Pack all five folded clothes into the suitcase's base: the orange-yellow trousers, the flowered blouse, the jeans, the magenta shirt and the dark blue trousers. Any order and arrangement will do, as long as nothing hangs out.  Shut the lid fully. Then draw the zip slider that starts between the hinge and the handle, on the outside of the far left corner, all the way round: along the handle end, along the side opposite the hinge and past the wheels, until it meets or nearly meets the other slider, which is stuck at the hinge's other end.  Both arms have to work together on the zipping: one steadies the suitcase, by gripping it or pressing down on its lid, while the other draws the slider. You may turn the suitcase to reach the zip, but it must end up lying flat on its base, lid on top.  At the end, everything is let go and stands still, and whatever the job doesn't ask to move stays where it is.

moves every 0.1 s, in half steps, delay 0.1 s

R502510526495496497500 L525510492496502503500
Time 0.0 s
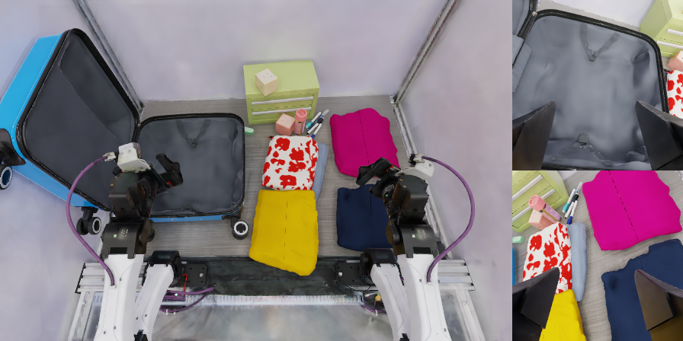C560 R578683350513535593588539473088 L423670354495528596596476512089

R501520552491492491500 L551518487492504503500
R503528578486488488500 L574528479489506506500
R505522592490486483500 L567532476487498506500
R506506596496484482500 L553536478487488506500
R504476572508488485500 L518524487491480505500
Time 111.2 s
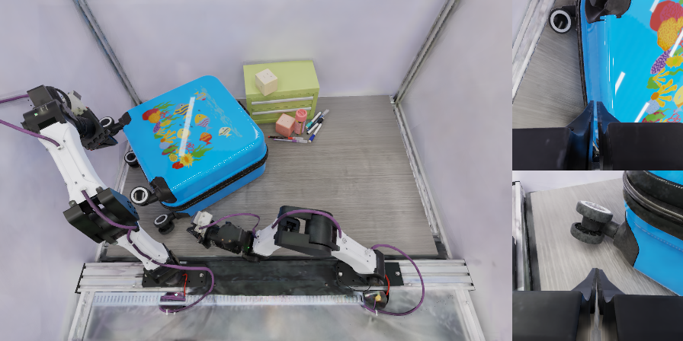C560 R431726324408510537537499593000 L382671377501583556582468547000

R497500490 L497506507
R497500490 L497506508
R497498490 L499504508
R497498492 L499502506
R497498494 L501498506
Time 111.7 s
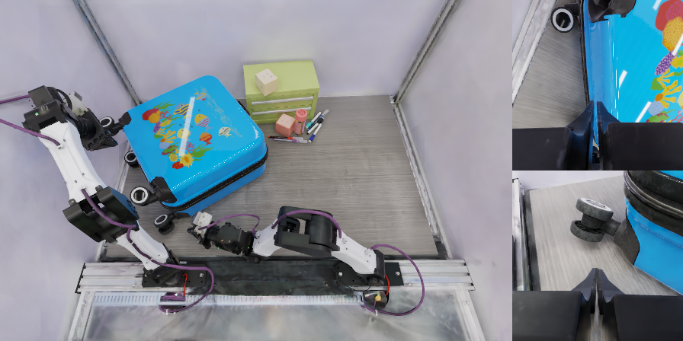C560 R431726324407510537537499593000 L382673377501584555582468547000

R497498496 L501494504
L501494504
L501494504
L501494504
L501494504
L501494504
L501494504
L501494504
R523490507508498499540 L500494502
R548482513518496496540 L502494502
R574474522527494494537 L500496502
R584460535536494497507
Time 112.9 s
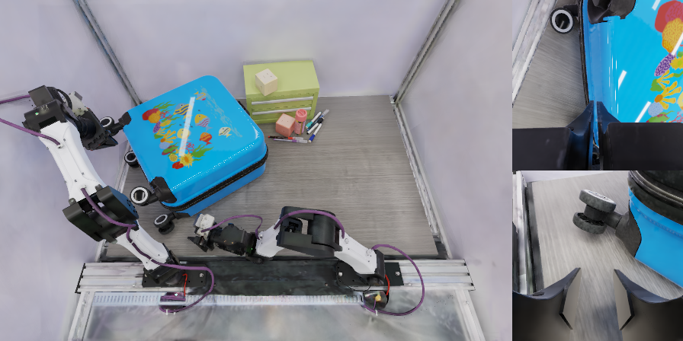C560 R437726322407513534533494594040 L382673378502583556582467547000

R581454543538494501500
R584458549540494500500
R581462547542492500500
R581464543542492498500
R579466545542490498500
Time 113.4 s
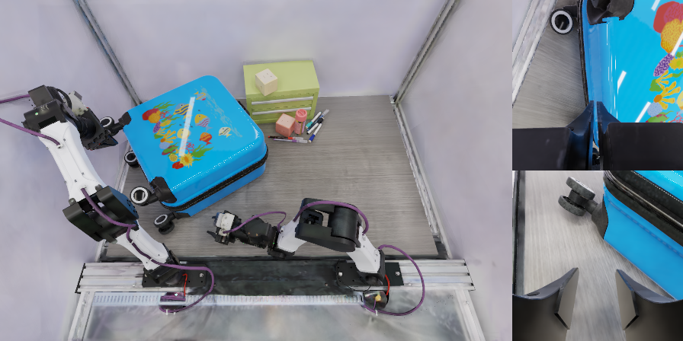C560 R453721328406510531528474592043 L382672378502583556582467546000

R578468550544490498500
R576472550542490498500
R574480554542490496500
R572482554542488496500
R572484554542488496500
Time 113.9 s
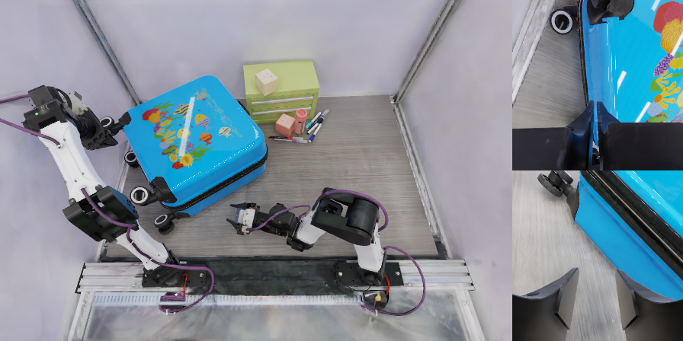C560 R470717338404507528522453585043 L382672378502583556582467546000

R572486554544486496500
R572488552544486496500
R570490551544484494500
R572490550544484494500
R571490548544484494500
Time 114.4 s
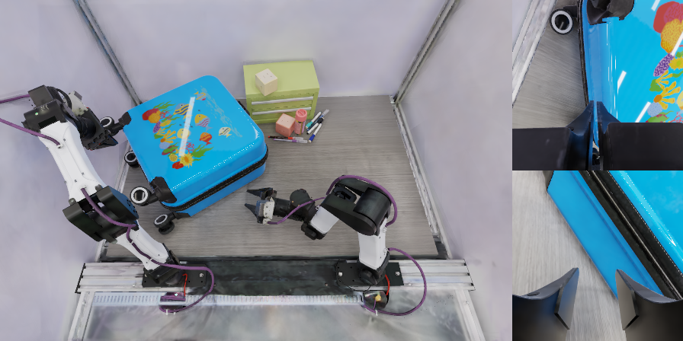C560 R483716349403505525516436575043 L382672378502583556582467546000

R571494546542484494500
R573498544542482494500
R573502544541482492500
R573506542539482490500
R567512545539482490500
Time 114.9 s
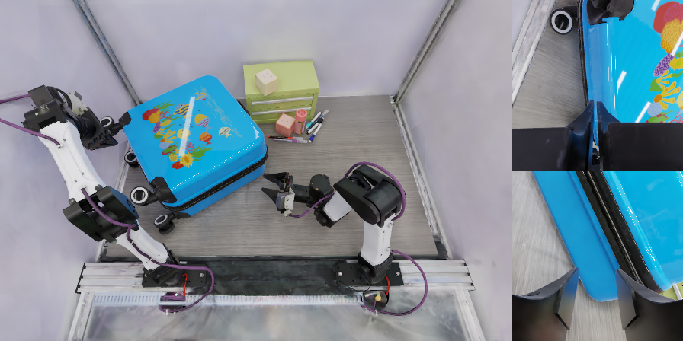C560 R498713360402502520511419558043 L382672378502583556582467546000

R560516552539482488500
R550520554535484489500
R541530565533484487500
R534540570529484488500
R526544569523486489500
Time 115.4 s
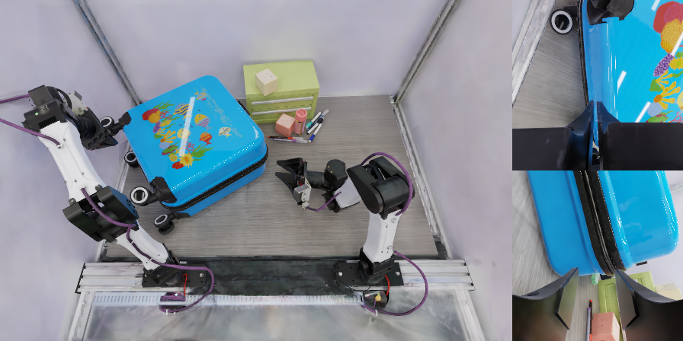C560 R507710372401500513505406534043 L382672378502583556582467546000

R519546574523488489500
R511548577520490487500
R506548582520490487500
R498550587520492487500
R494556588520492487500
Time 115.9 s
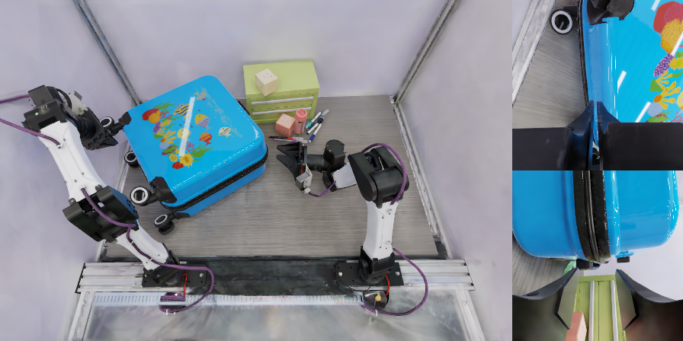C560 R507708390400501506499400508043 L382672378502583556582467546000

R491560582516494488500
R482562575507496491500
R479564564497498492500
R478562556489500493500
R478560546485500494500
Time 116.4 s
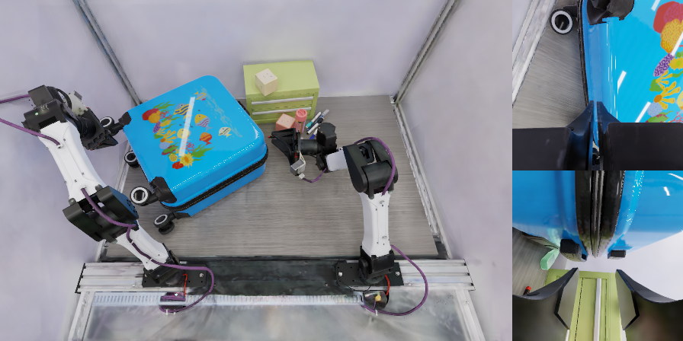C560 R504709403400503505497400495043 L382672378502583556582467546000

R477556536485500494500
R478556527485500494500
R481558523483502494500
R483558521483502494500
R485558520483504496500
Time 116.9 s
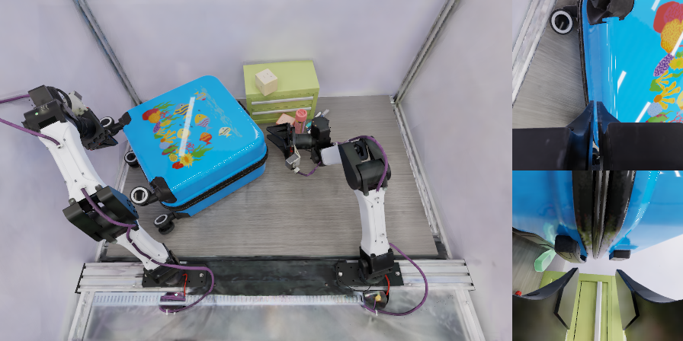C560 R499709407400503502497400494043 L382672378502583556582467546000

R485556522485504496500
R487556522483504496500
R489554522485504496500
R493550519483504496500
R496552515483506494500
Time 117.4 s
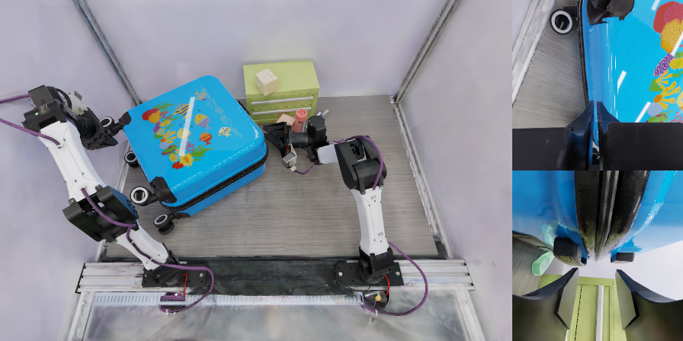C560 R497710409400503502497400494043 L382672378502583556582467546000

R500554512483506494500
R500554512483504494500
R501554510483504494500
R501554510483504494500
R501548508485504496500
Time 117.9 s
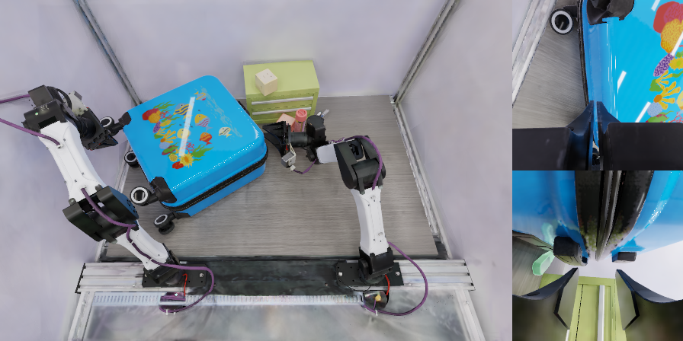C560 R496713410400504503496400498043 L382672378502583556582467546000

R501536506490502497500
R501514504
hold
R500490500
R500492500
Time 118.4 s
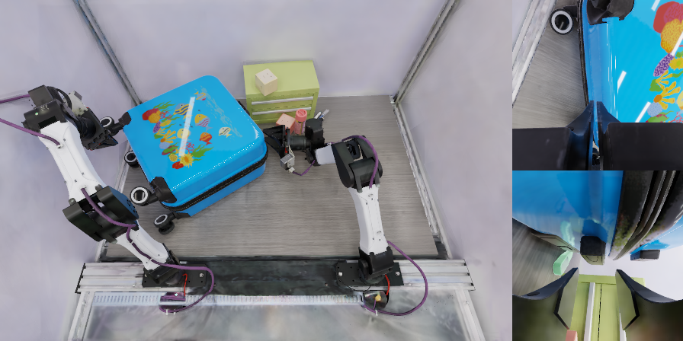C560 R496718410400506504495400502043 L382672378502583556582467546000

R500492498
R500492498
R500492500
R500492500
R500492500
R500494500
R500494500
R490496499
R479498497
R473500496
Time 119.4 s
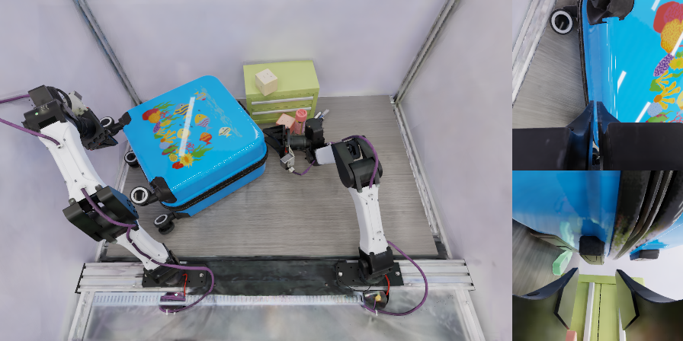C560 R495717410400505504495400502043 L382672378502583556582467546000

R471502496
R478504499
R484508502
R484512502
R480512501
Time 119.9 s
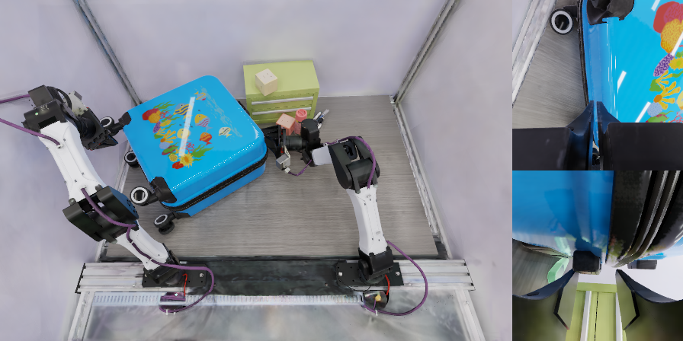C560 R492716410400505504495400501044 L382672378502583556582467546000

R476512499
R480512499
R486512498
R492512499
R496512501
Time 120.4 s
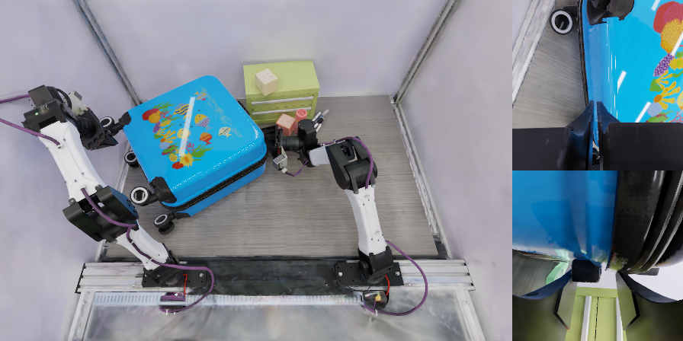C560 R490717409400505504495400501044 L382672378502583556582467546000

R496512501500500500460
R496512501500500500460
R496502501502500500468
R496492501502500500476
R496492499502500500476
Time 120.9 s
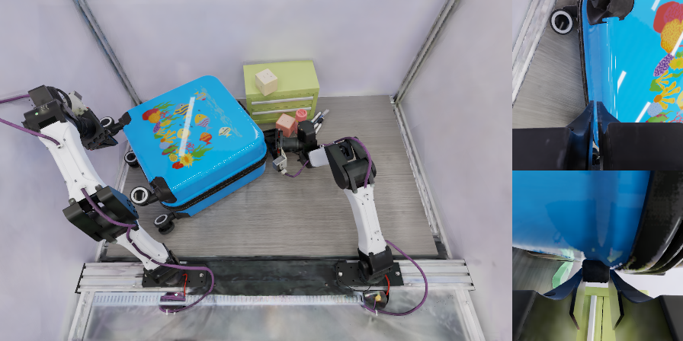C560 R490719410400506504494400502025 L382672378502583556582467546000

R496494499500500500476
R496494499
R496494499
R496494499
R496494499
R496494501
R496494501
R496494501
R498494500
R498494500
R498494500
R498496500
R498494500
R498494500
R482498472498488500490
R466502446496474503490
R463504441496472503490
R458506415494466501490
R450508386492460501490
R446510378492458501490
R453510351492460501490
R456510359490458503490
R463510338490458503490
R464510360490458503490
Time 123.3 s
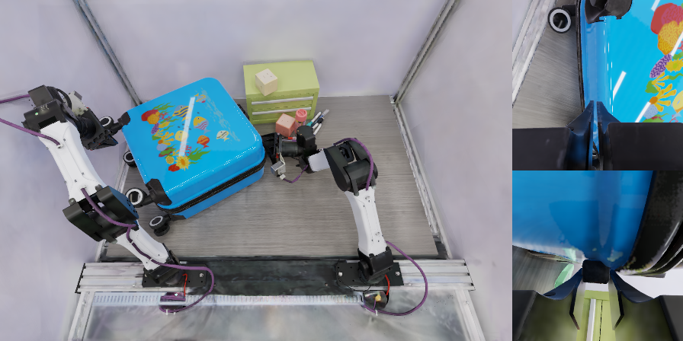C560 R488719403400507506493400500025 L382672378502583556582467546000

R473510348488460504490
R479510339488456504490
R481508353488456504490
R488508344488452504490
R492508344488450504490
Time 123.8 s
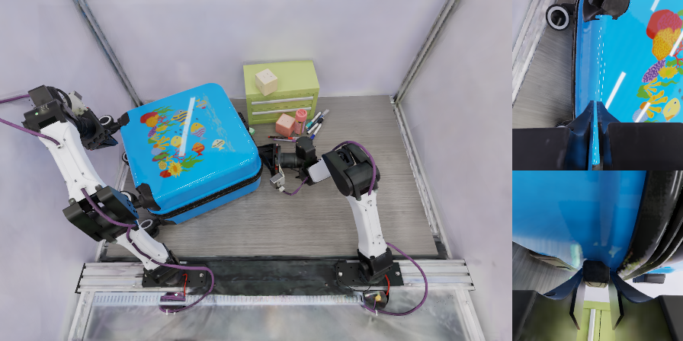C560 R487719391400507505493400500025 L382672378502583556582467546000

R494508355488450504490
R496508343488446504490
R501506336490446503490
R502508346490446503490
R503506338490446503490
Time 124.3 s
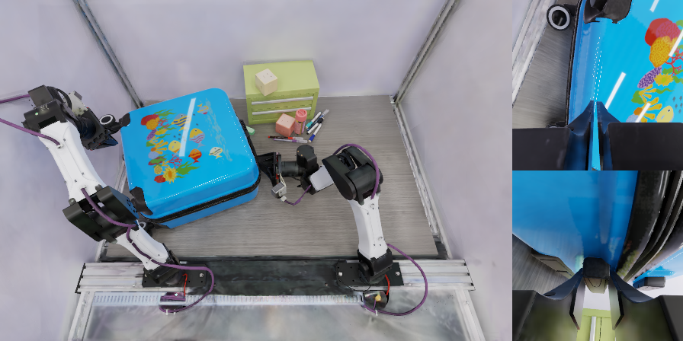C560 R487719379400508501492400501025 L382672378502583556582467546000

R503506336490446503490
R505506350491448505490
R505504338491446505490
R505504338491448505490
R507504352491450505490
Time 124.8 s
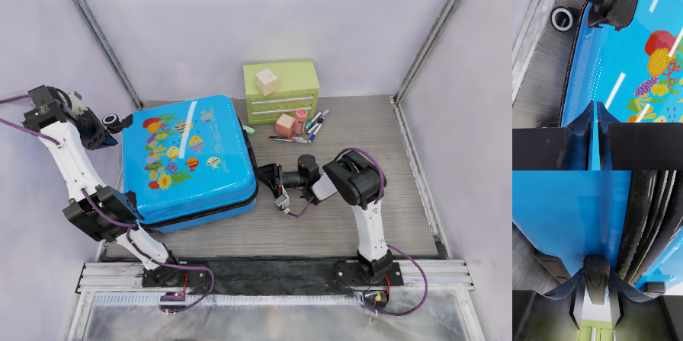C560 R487719368400508495492400501025 L382672378502583556582467546000

R508504341490450503490
R508502339490450503490
R510502355490452503490
R509502349490452503490
R509502349493456505490
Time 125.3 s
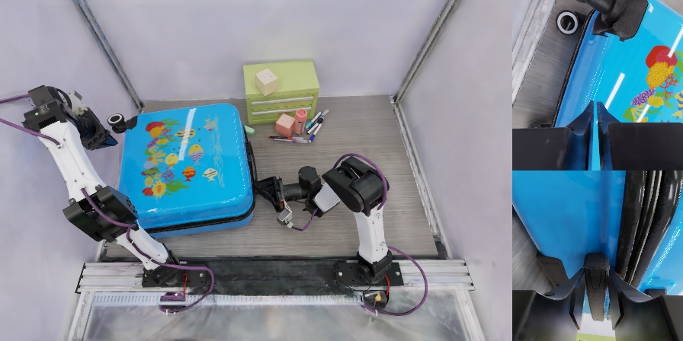C560 R486719354401508488492400502025 L382672378502583556582467546000

R509502335493456505490
R511502351495456505490
R510500355494456503490
R514500385494462503490
R516500401494464503490
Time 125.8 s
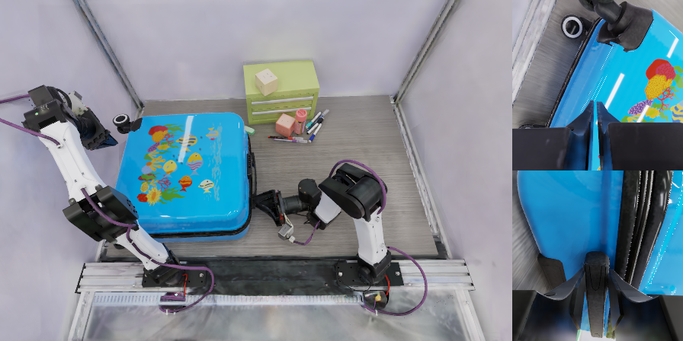C560 R485719341402508483492400501025 L382672378502583556582467546000

R520498439497476505490
R522494473499490504490
R526492498501500504490 L520502485494506503500
R527488520503512506490 L536502471491514507500
R527488520503510506516 L560506453486522512500
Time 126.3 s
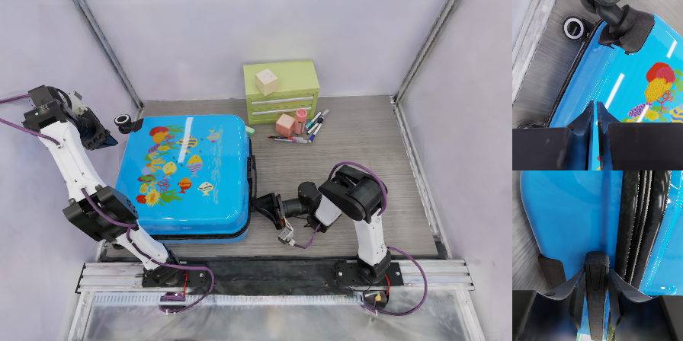C560 R485719339402508483492400501025 L382673378502583555583468546000

R527488518503510506516 L580506434480528517500
R527488516503508506516 L576502435480528517500
R542488514505508505500 L573502429478528519500
R559492514505506505500 L567508428475528520500
R566494513505506503500 L563518431474526516500
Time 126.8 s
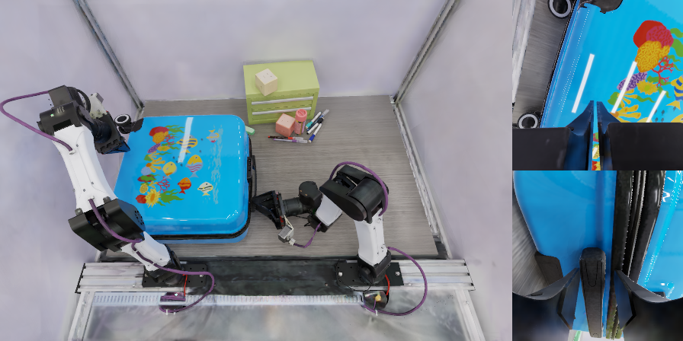C560 R486717341401506485493400501040 L396672369502588548592479534000

R562496528502504502492 L566516426472528518500
R550490539502500502492 L566514422472528518500
R540492541502498500494 L560512425474524518500
R536494557 L558514427474524518500
R536500566499498496500 L551516430475522520500
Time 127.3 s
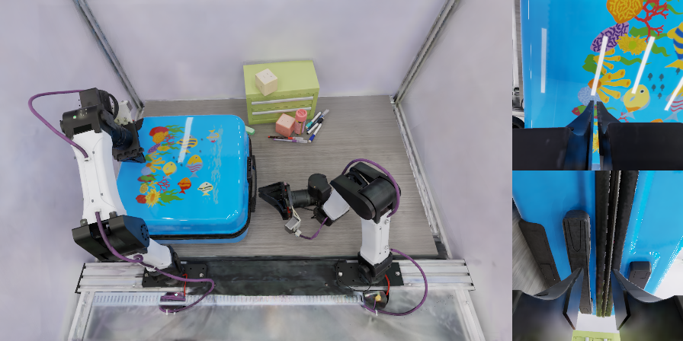C560 R492712351401504489496400499033 L410673359502593537598491518000

R539502575 L551520430475522520500
R536512554495500497500 L533516445480516515500
R534516552493498495500 L514526456481508511500
R528518555493498495500 L499538468481500507500
R527514575493498497500 L498552472478498505500
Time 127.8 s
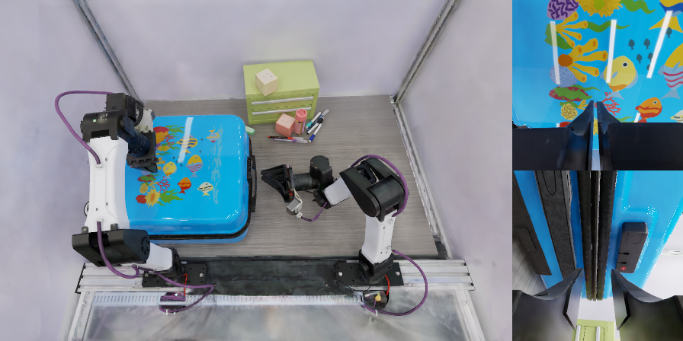C560 R494708363401505490495400498033 L417676353501596529600497508000

R529520561493500497500 L499540480482498504500
R529538561489500495500 L498532488491498505500
R523554561487498492500 L499526494
R517552580487498494500 L499534492
R521550564489500493500 L499522492
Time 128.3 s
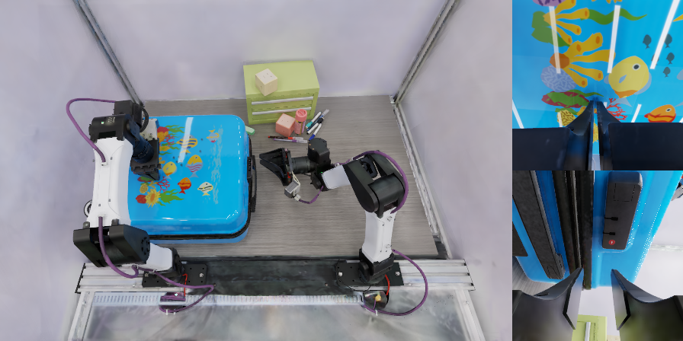C560 R492703378401504491496400495033 L417682352500597524600498509000

R525554565487500494500 L499520492
R523560565485500494500 L499520492492498503500
R518556584487500496500 L499520492490500503500
R524558567487500496500 L499520492490500503500
R526560567487500496500 L499520492490498503500
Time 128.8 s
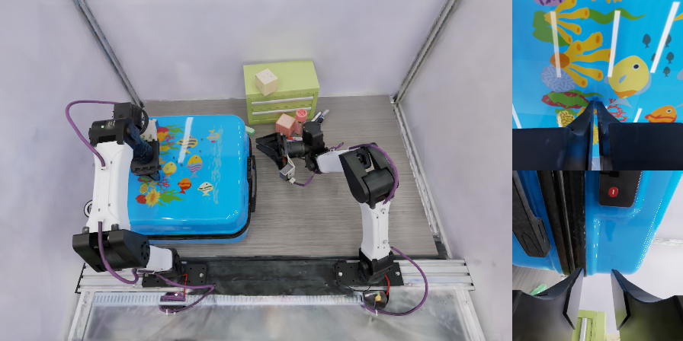C560 R490701393400505492495400496033 L417682352499597526600498509000

R526560569487500496500 L499520492490498501500
R520558586489500495500 L499520492490498501500
R526562569487500496500 L499520492490500501500
R529566565487500496500 L499520492490500501500
R530570558485498496500 L499520492490500501500
